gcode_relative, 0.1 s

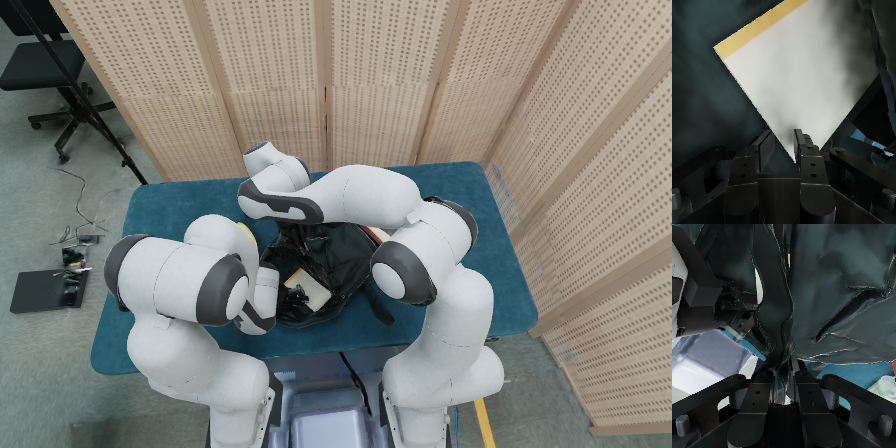R 367 78 218, -39 -29 -87, 76 -64 -12, 9. L 273 90 31, 11 -61 -79, 22 -76 62, 21. Camera -133 -24 1176, 52 0 -85, 0 -100 0

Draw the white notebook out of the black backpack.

T1 G91 G1 X0.0 Y0.0 Z0.0 A0.0 B0.0 C0.0 S0.3
T2 G91 G1 X0.0 Y0.0 Z0.0 A-0.2 B0.0 C0.1 S21.2
